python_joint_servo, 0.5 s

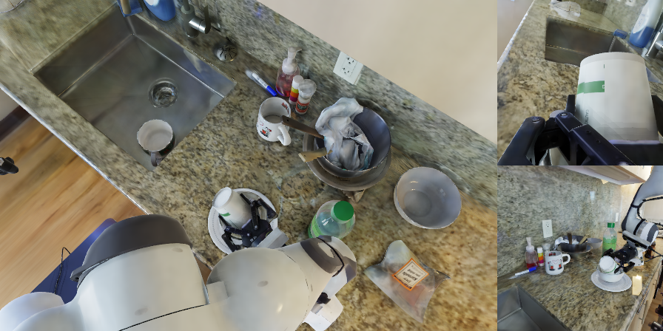R joints -25 32 -8 -132 68 90 -3, 425 7 92, 18 97 -18, 95 -13 27, 73. Camera 281 -167 933, 28 23 -93, 64 -77 0
arm.servo_j([-0.438, 0.552, -0.140, -2.300, 1.189, 1.579, -0.048])
arm.gripper.move(0.073)

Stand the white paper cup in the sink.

arm.servo_j([-0.432, 0.419, -0.151, -2.351, 1.174, 1.551, 0.029])
